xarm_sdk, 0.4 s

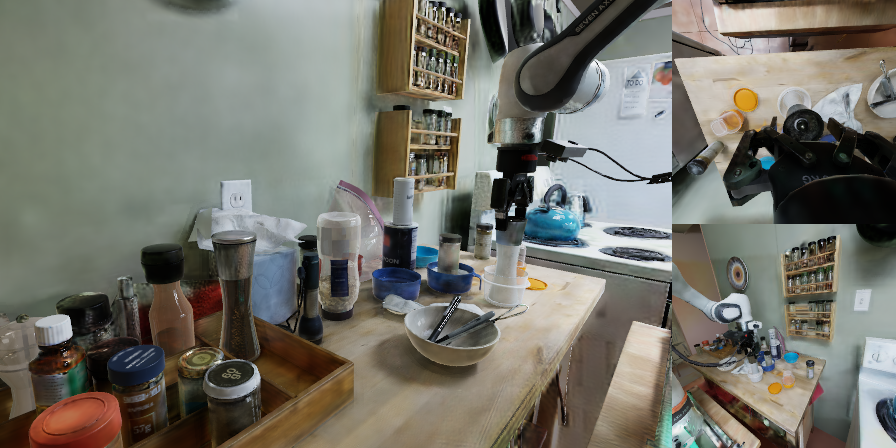R 356 -66 162, -1 0 -100, 5 100 0, 84. Camera 94 733 317, 68 -71 -19, -72 -69 1
arm.set_servo_cartesian([356.2, -66.2, 162.5, 180.0, -0.4, 177.1])
arm.set_gripper_position(847)

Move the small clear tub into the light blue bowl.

arm.set_servo_cartesian([365.0, -112.0, 222.6, 179.5, 3.7, 181.8])
arm.set_gripper_position(849)
